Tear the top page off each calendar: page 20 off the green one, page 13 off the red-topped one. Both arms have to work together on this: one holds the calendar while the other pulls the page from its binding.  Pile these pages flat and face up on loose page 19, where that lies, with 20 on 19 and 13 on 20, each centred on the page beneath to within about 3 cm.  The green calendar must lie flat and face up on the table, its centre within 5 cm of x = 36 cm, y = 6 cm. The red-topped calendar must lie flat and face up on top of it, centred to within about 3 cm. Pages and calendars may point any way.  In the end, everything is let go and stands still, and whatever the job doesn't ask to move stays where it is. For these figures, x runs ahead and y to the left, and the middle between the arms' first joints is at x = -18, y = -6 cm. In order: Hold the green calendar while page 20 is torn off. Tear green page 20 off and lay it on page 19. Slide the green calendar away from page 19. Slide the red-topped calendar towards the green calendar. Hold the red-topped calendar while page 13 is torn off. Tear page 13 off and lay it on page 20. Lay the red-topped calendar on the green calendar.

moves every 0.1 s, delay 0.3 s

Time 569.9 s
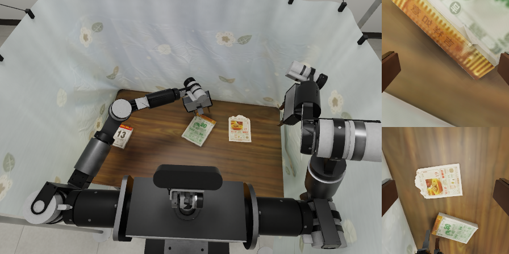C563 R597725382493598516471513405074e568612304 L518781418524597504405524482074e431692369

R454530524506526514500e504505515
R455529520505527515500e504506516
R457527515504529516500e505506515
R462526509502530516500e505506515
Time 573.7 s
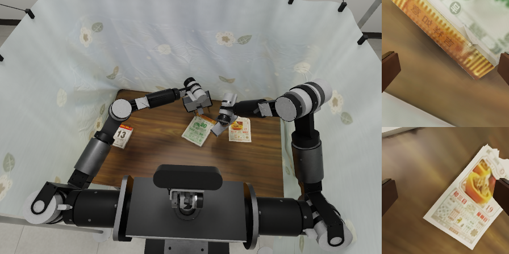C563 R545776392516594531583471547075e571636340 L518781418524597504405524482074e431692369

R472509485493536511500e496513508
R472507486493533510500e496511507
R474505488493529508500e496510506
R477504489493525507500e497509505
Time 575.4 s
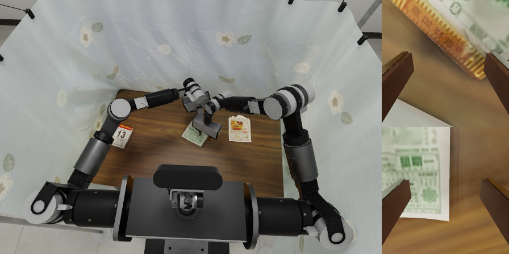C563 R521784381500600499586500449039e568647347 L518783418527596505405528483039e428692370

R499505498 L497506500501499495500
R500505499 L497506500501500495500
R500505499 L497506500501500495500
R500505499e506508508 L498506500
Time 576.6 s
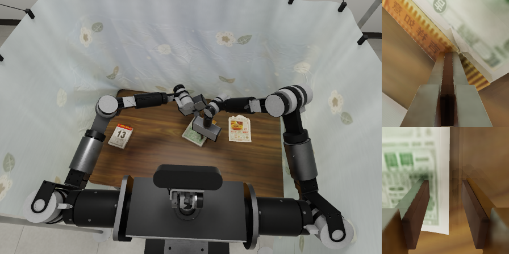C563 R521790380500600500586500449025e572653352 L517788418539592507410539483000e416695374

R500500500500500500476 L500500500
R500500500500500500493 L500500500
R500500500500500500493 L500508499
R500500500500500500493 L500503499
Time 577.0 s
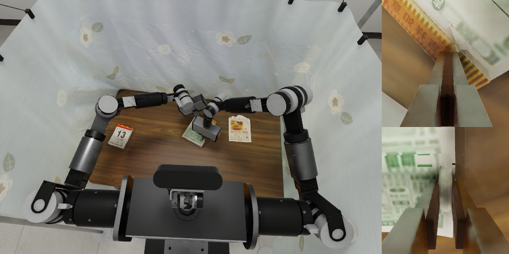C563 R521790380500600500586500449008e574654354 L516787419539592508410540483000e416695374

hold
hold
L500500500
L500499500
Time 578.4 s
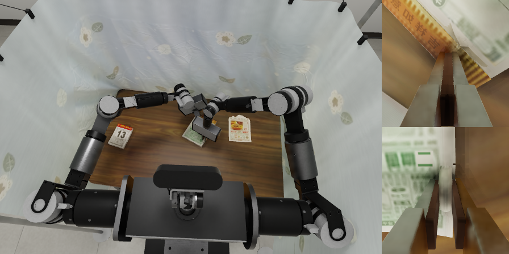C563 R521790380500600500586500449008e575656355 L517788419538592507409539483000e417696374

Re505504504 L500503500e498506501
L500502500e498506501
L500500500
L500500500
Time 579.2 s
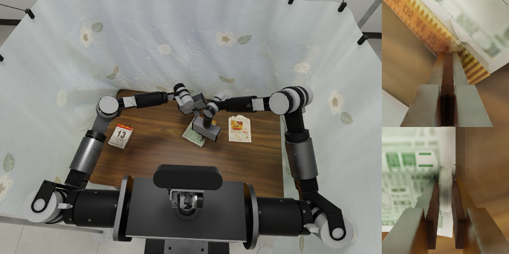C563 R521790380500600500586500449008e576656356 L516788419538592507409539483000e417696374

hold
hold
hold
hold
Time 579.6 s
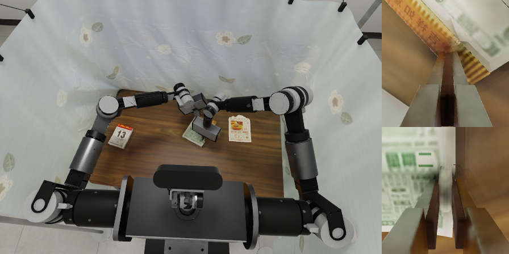C563 R521790380500600500586500449008e577657356 L516787420538592507409539483000e417696374

hold
hold
hold
hold
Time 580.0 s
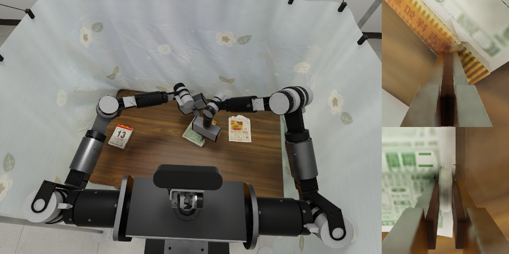C563 R521790380500600500586500449008e577657356 L516787420538592507409539483000e417696374

hold
hold
hold
hold
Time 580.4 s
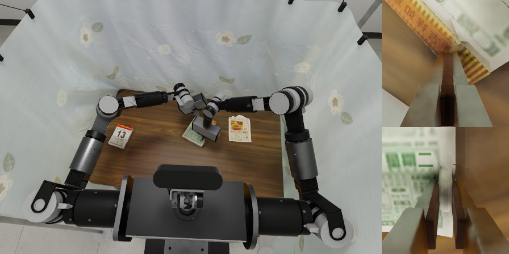C563 R521790380500600500586500449008e577657356 L516787420538592507409539483000e417696374

hold
hold
hold
hold
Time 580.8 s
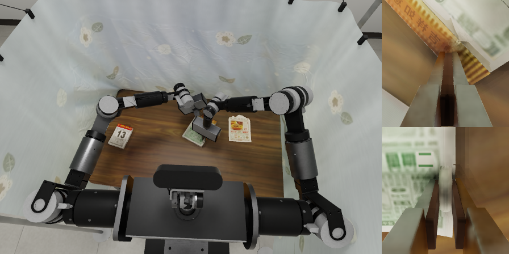C563 R521790380500600500586500449008e577657356 L516787420538592507409539483000e417696374

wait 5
L500501500
L500502500
hold
L500502499
L500502500
L500502500
hold
hold
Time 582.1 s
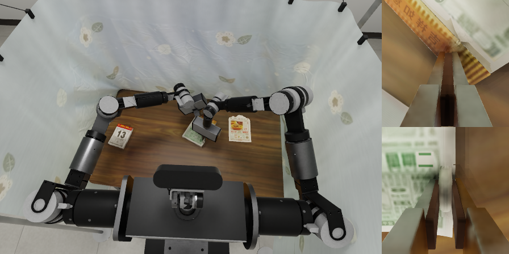C563 R521790380500600500586500449008e577657356 L516788420538592507409539483000e417697374

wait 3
R499500498
R498499497 L500501500
R497498496
R497498494
R497497492
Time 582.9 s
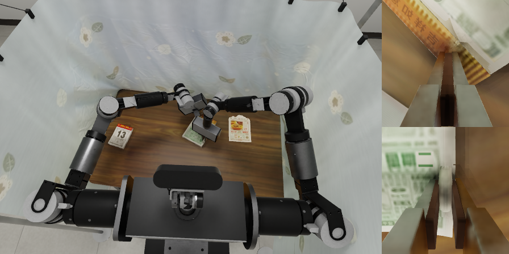C563 R520790379500600500586500448008e576656356 L516788420538592507409539483000e417697374

R497495492e504498500
R499497496e505501502
R500496497
R501494496
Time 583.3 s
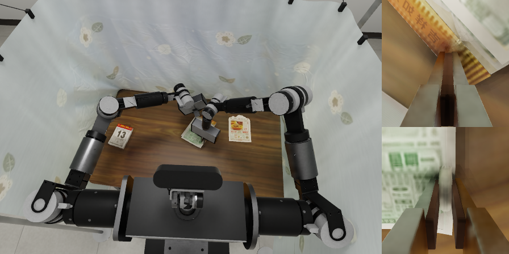C563 R519789376500600500586500449008e576655355 L516788420538592507409539483000e417697374

R501494497
R501494498
R501495498
R501495498e507500503
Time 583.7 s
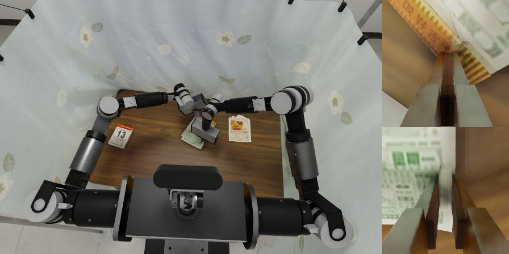C563 R519787375500600500586500449008e577654355 L516788420538592507409539483000e417697374

R501495499e508501504
R500496499
R500497499 Le497506501
R500497499 Le497506501
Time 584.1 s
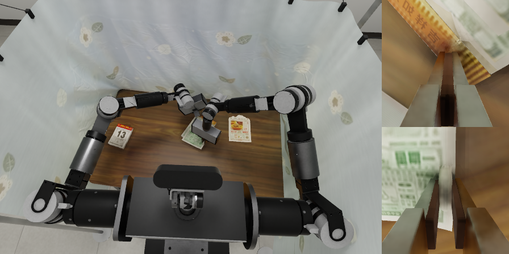C563 R520785374500600500586500449008e579653355 L516788420538592507409539483000e417697374

R501497499
R501497499
R500497500
R500498500e506503503
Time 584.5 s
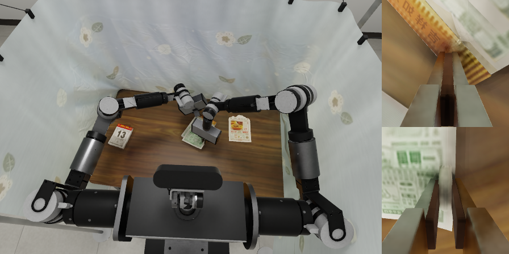C563 R520784374500600500586500449008e580653355 L517788420538592507409539483000e416698374

R501498499e507503504
R500498499
R500498500
R501497500
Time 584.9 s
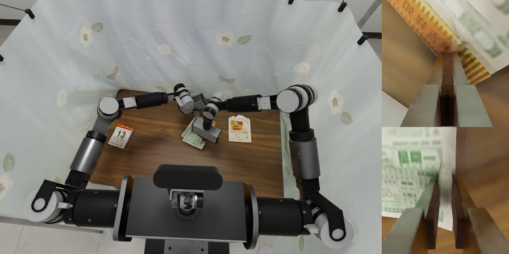C563 R520782373500600500586500449008e581652355 L517788420538592507409539483000e416698374

R501497499
R500498499
R500498500
R501497500
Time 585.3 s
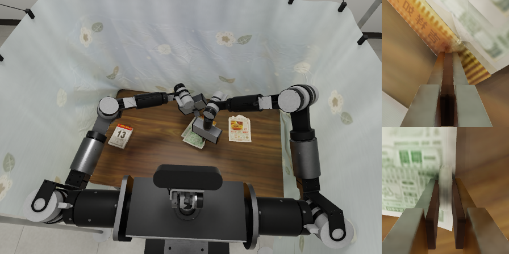C563 R521782373500600500586500449008e582652355 L517788420538592507409539483000e416698374

R501498499
Re504503503
Re504504503
hold
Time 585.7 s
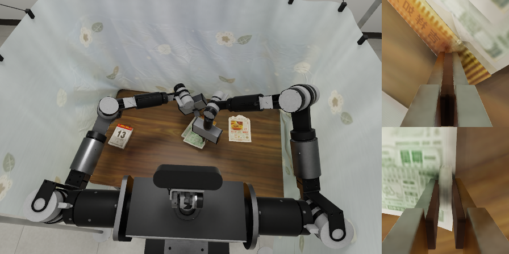C563 R521781373500600500586500449008e583652355 L517788420538592507409539483000e416698374

hold
hold
R501500501e500500500
R504501500499498499493e499498499
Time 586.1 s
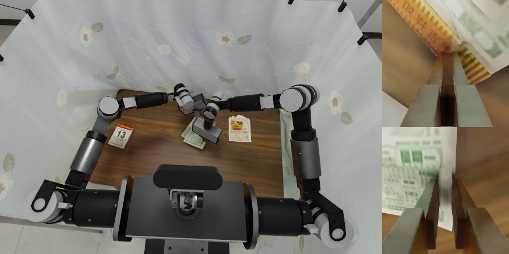C563 R521781373500600500586500449008e584652355 L517788420538592507409539483000e416698374

R510502500498496498493e498496497
R515503501498495498493e497493495
R518504502498494498493e496491494
R521503502498493497493e495490493
R524502504498493497493e495489492
R525501506498493498493e495488491
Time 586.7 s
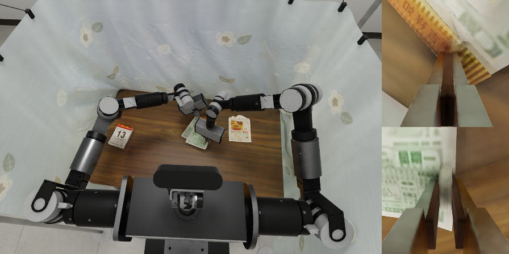C563 R527782373503600497590496456008e583649354 L517788420538592507409539483000e416698374

R526500508498493499493e495488491
R526499510498493499493e494488490
R526497512499494499493e494489490
R525496514500495499493e495489490
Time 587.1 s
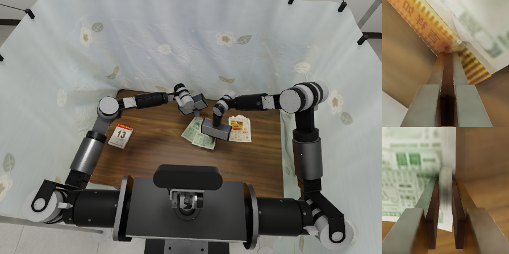C563 R537783375506600493594492467008e580645350 L517788420538592507409539483000e416698374

R523495514500496500493e495490491
R521494514501496501493e496490491
R519494513502497500493e497492492
R515495511501498500493e497494494
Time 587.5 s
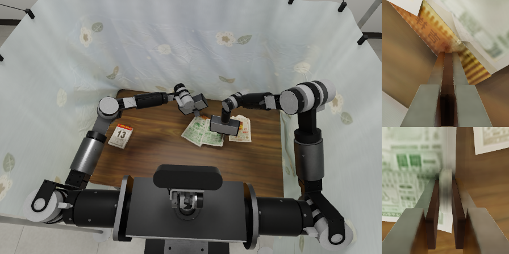C563 R548781380507599493596491475008e578640347 L517788420538592507409539483000e416698374

R511496508501498500493e498496496
R507497505e499497497
R503499502e500499499
hold
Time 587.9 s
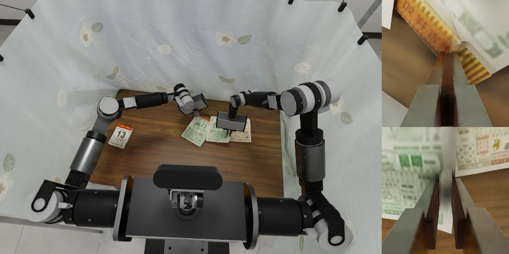C563 R554779384507600495597492479008e577638344 L517788420538592507409539483000e416698374

hold
hold
hold
R501501500e501500500
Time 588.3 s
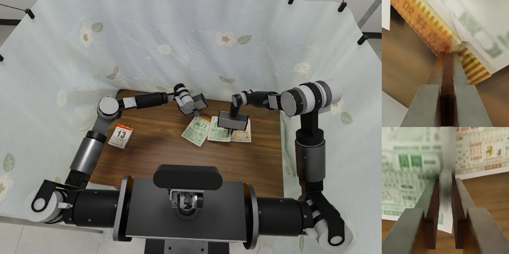C563 R555779384507600495597492479008e576637344 L517788420538592507409539483000e416698374

R505502500499498501493e500500500
R509504500498497502493e497501500
R514506501498497502493e495501499
R517506503499497502493e494502499
R520505506500497502493e494502499
R522505508500497502493e494502499
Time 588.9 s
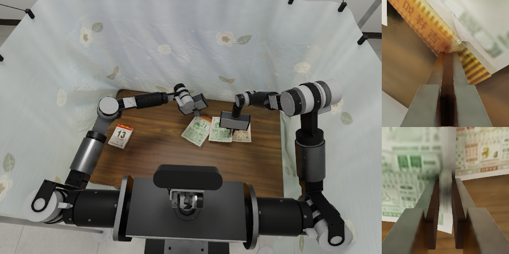C563 R558781384505600493598494483008e575637344 L517788420538592507409539483000e416698374

R523504510501497502493e493502499
R524502512503497502493e494502499
R523501512504497501493e495501499
R521500511503498501493e495501499
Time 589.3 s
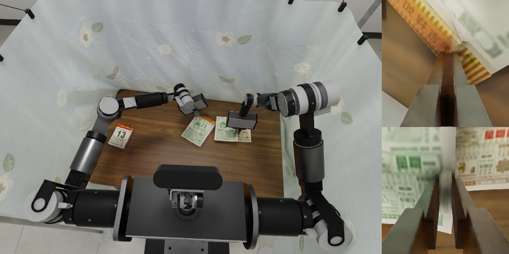C563 R567783387501600494599498489008e573638343 L517788420538592507409539483000e416698374

R516499509502499501493e496501500
R510499506e498500500
R504500502e499500499
hold
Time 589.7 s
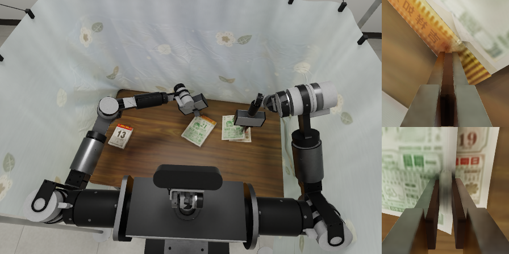C563 R576783392500600499600500492008e571639343 L517788420538592507409539483000e416698374

hold
hold
hold
R503503500 L494500501500500501500
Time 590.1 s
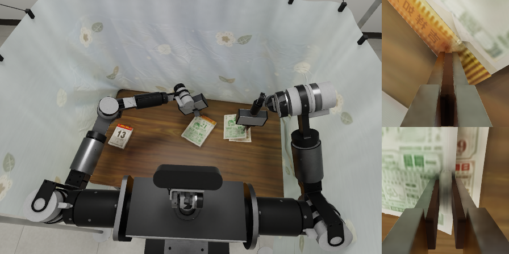C563 R577783392500600499600500492008e571639344 L517788420538592507409539483000e416698375

R505506500 L488500503500500502500
R505506500e518498508 L487500503
R505506499e522498508 L487500503500500502500
R504506499 L486500504499500503500
R504506500 L487500504
R505506500 L488500504500500502500
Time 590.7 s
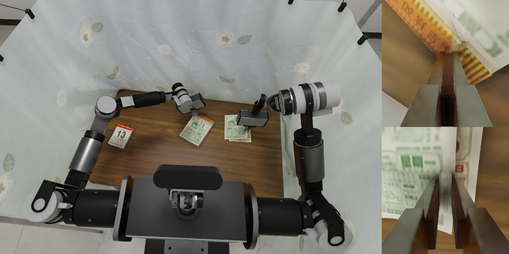C563 R579785392500600499600500492008e575640346 L512788421536593507409537483000e414697375

R506507499e517501507 L486500503500500503500
R505506499e519500507 L487500503500500503500
R504505500 L487500504499500502500
R506506500 L486500504499501502500
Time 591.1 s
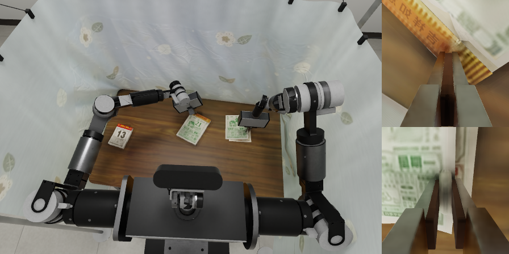C563 R582788392500600499600500492008e579640348 L507788422533594507407533482000e412697376

R506506500 L488501503500500502500
R506504499 L488501503500500502500
R507503499e515500504 L486500504499500503500
R507503500e516499504 L487500503
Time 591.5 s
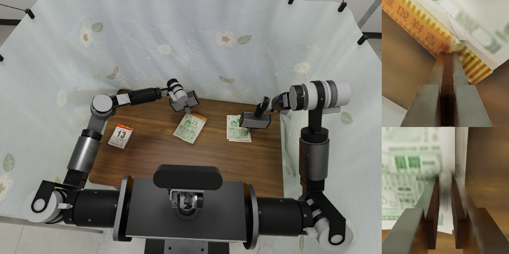C563 R584790392500600499600500492008e585641350 L502788424530595506406530482000e410696376

R504501500501500500519 L487500503500500502500
R501500500501500500519 L485500504500501503500
R500500500500500500508 L487500504
R500499500 L487501503499500502500
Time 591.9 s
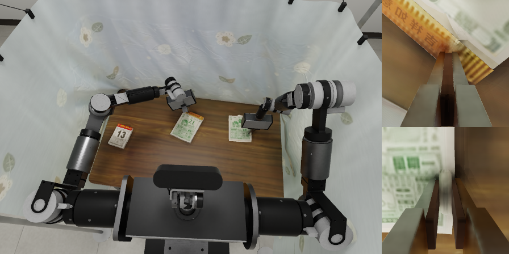C563 R587791392500600500600500492017e589641352 L496788425527596505405527482000e408695377

R500497500 L486501503499500503500
R501497500 L488500503
R501494500500500500515e508495499 L487500504500500502500
R501491500500500500515e508493497 L485500504500500503500
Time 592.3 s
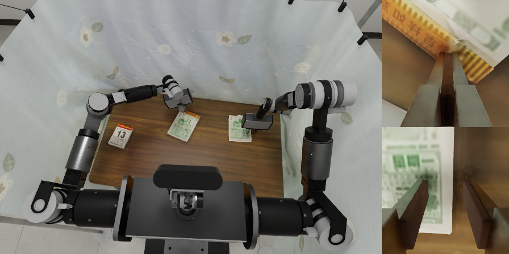C563 R586791392500600500600500492026e590641351 L491788427523597504404524482000e406695377

R500491501500500500505 L487500503500500503500
R499491500500500500514 L487501503499500502500
R499491500500500500515 L486501504499500502500e495504501
R499491501500500500505 L487500504500500502500
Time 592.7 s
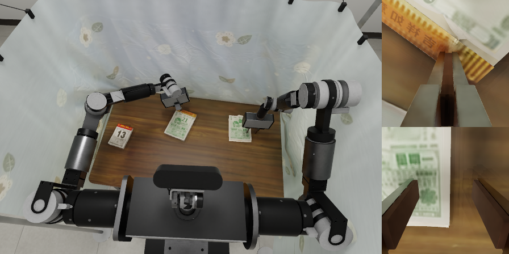C563 R587788391500600499600500493041e591639350 L485788429520598504404520482000e405695377

R497492501500500500515 L488500503500500502500
R496493500500500500515 L488500502499500503500
R496493500500500500505e504495497 L489501502
R497494500e506496498 L492501502
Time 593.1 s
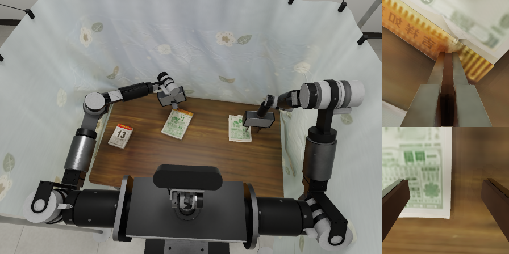C563 R586784392500600499600500493065e591637348 L480788430517598504403517482000e403695377

R495492501 L496494501
R493490501 L499488501
R492489501 L500486501500501501540
R492489501 L500486500500501500540
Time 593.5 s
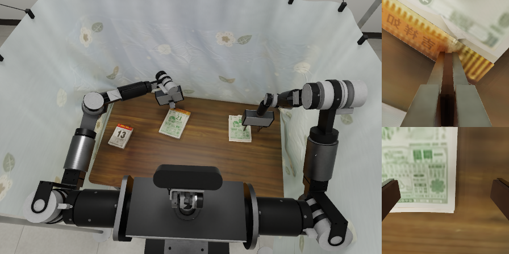C563 R584781392500600499600500493070e590635347 L477788431515599503403515482000e402694378

R492489501 L501485500500500500540
R492488501 L500485501500500500534
R495493500e503496497 L501491501501500500522
R498498500e506498500 L500497500500500500506
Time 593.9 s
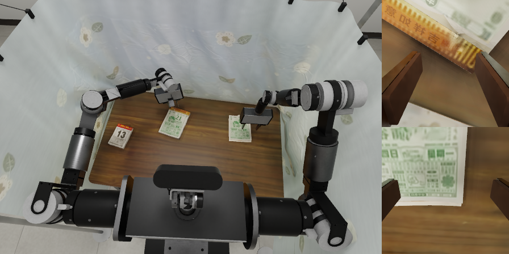C563 R581777392500600499600500493070e589632344 L476782431514599502403514482052e402691377

hold
hold
hold
hold
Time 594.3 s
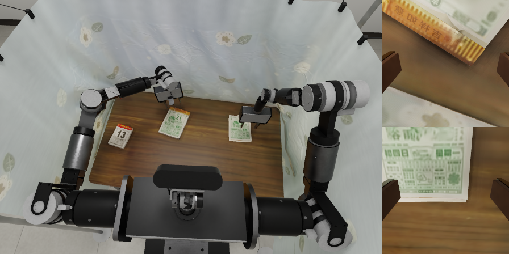C563 R580775392500600500600500493070e588631343 L476780431514599502403514482073e402689377

L501499499501499500500e499495500
L500498494501497501500e500484498
L494497488502494504500e501470496
L485498482502489506500e501457493
L470501477501484507500e501448489
L452503474500479508500e501442484
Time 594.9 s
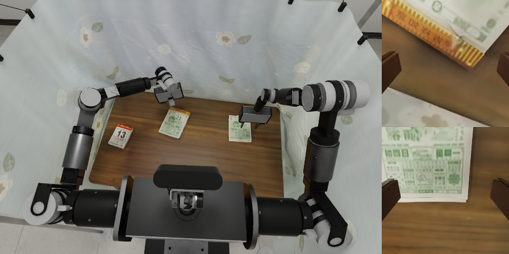C563 R580775392500600499600500493070e589631343 L476780428512599505403512478073e402682376

L434503471500474509500e501440479
L420501470500469509500e500441476
L414497469501466508500e500446474
L417492470502465506500e499452473
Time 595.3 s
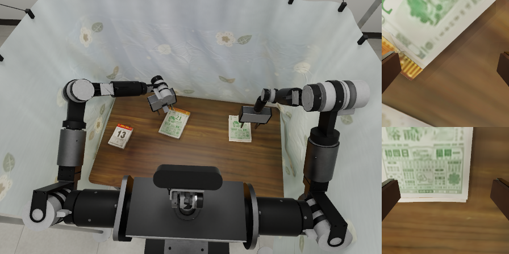C563 R580775392500600499600500493070e589631343 L457782417499600506414502449073e402661370

L428489471502468505500e499461475
L445489476502475503500e499471480
L467492485502485501500e499482487
L487496494501494501500e499493495
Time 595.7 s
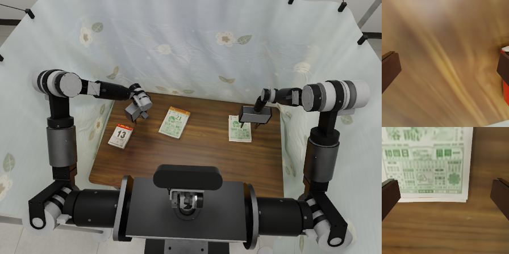C563 R580775392500600499600500493070e589631343 L423780405486599504450497414073e402642360

L497499498
hold
hold
hold
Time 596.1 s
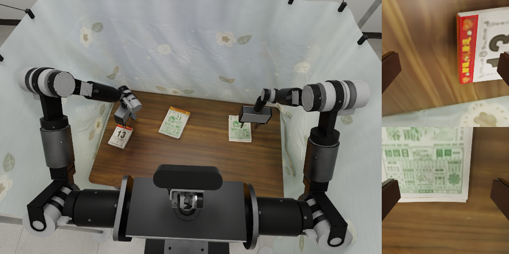C563 R580775392500600499600500493070e589631343 L414778402484599504461498408073e401636356

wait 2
L491506491500496502500e511499498
L470514472502488508500e540497490
L452513460505483513500e561497483
L456505469505486512500e551499484
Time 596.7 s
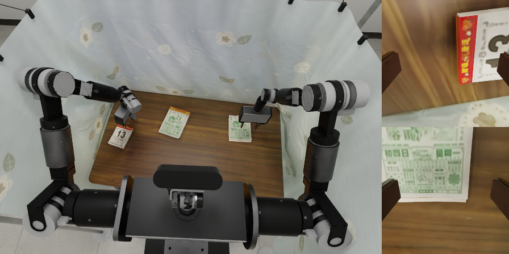C563 R580775392500600499600500493070e589631343 L413779400483599504464497407073e406636355

L479500487502494506500e522501493
L496499498
hold
hold
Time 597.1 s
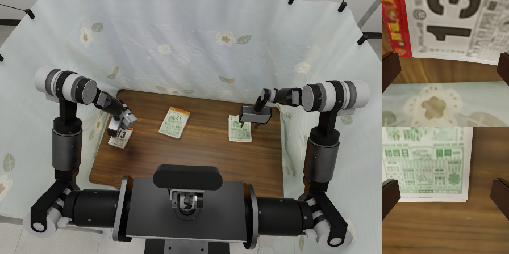C563 R580775392500600499600500493070e589631343 L397782389469595505482499402073e420635350

hold
R496500498 L495501501
R491501495 L491501502500500501500
R490501495500500501500 L489502501500500502500
R490500495e504498500 L489502501500500502500
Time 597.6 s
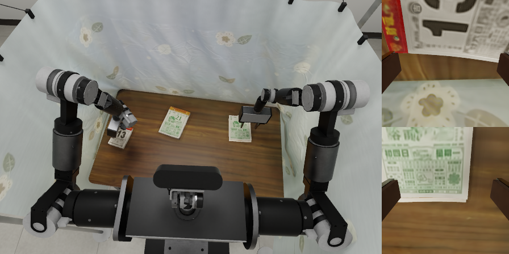C563 R579775392500600499600500493070e588631343 L397782390469595505482500402073e421635350

R490500495 L489502502500500502500
R490500495500500501500 L489502502500500502500
R490501495 L488502502500500502500
R490501494 L488502502501500502500
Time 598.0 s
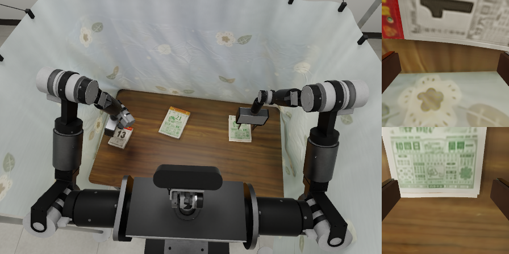C563 R575775390499600499600501493070e588631342 L392783391466594505482499402073e421636351

R490500494500500501500 L489503502501500502500
R490500495e506499500 L490504501500499502500e497505505
R490500495e506499501 L493507501e497507507
R490501495500499501500 L497510500500500501500
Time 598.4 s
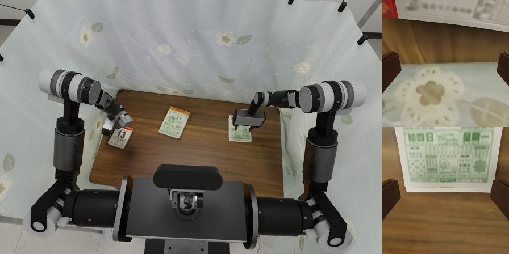C563 R570775387498600499600502492070e587631342 L387784392464593507482500402073e422638352

R490501495 L499509500
R489500494500500501500 L499508500
R490500495 L500507499
R490501495500500501500 L500506499
